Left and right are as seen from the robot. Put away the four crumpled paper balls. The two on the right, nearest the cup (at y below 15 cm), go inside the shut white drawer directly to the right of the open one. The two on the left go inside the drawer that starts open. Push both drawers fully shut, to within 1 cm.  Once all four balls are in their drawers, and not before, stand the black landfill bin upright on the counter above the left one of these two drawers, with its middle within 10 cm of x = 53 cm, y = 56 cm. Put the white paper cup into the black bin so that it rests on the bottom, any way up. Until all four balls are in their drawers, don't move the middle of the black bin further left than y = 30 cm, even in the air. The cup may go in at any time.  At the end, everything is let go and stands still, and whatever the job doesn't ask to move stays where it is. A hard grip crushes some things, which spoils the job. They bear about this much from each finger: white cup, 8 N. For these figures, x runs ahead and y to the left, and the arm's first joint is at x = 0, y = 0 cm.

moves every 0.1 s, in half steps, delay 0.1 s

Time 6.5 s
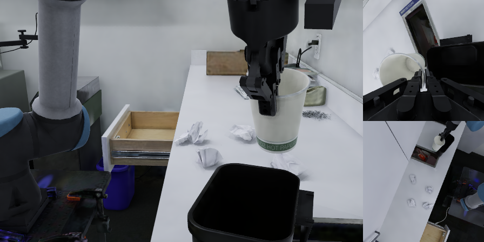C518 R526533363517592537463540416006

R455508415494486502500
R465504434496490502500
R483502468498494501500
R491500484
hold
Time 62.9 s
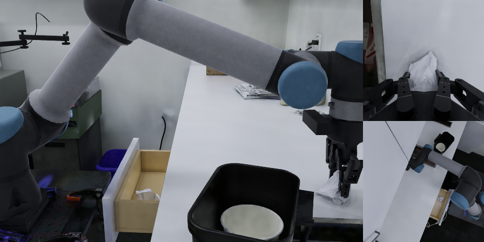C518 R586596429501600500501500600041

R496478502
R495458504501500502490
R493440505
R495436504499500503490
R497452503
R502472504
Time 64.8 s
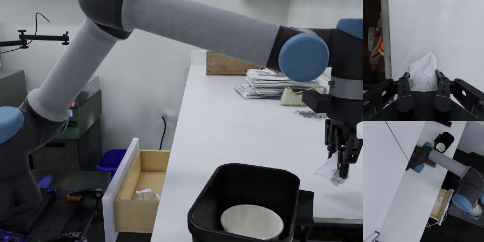C518 R582585432499600500501500600040

R409500574
R387500594
R385498594500502500490
R382500598
R379502597
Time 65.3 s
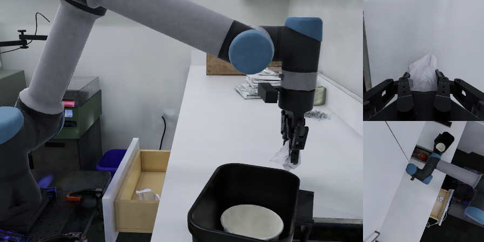C518 R558585452499600500502500600040

R380502598500502500490
R379502597
R382502598
R381502596
R380502598500502500490
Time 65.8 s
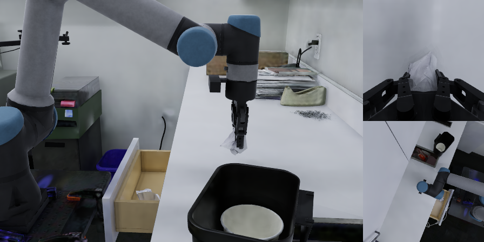C518 R531585474500600500503500600040

R381502596
R379502597
R381502596
R379502597500502500490
R379502597
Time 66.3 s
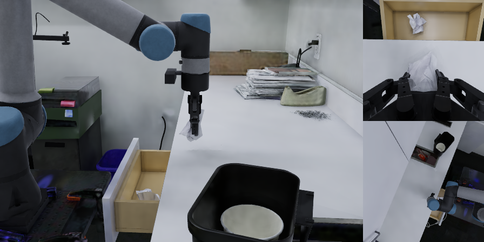C518 R504585496500600500504500600040

R381504596
R383508595501502502490
R412540570
R438570549
R473598519
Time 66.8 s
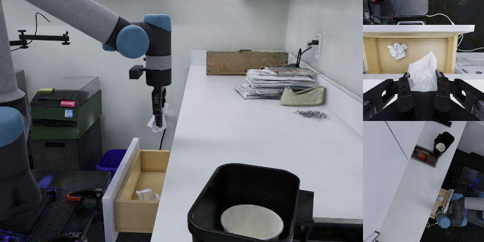C518 R481590515500600500505500600040

R486606508
R497612499
R497612499
R497612499
R495612498
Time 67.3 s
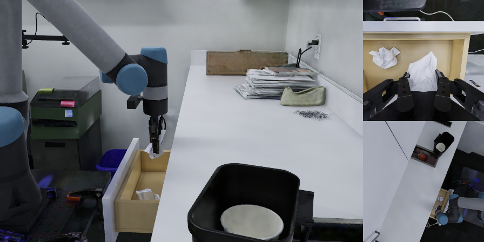C518 R480613516500600500505500600040

R495598498
R495584498
R495568498
R495564498
R495540498499500503540
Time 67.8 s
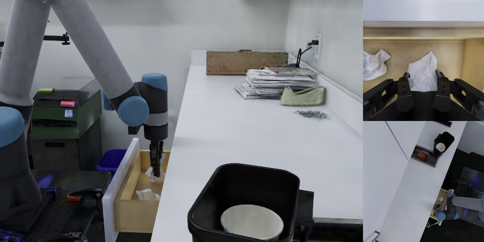C518 R480631516500600500505500600040

R495522498499500503540
R495508498500500500540
R497506499500500500537
R496506500501500502525
R496506500499500503513
